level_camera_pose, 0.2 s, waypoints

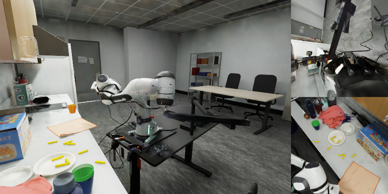R -367 283 1279, -22 58 79, 47 77 -44, 23. Camera 612, 0 21 98, 100 0 0
R408571570478558579547577456023

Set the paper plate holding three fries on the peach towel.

R402572563476551582550579465024
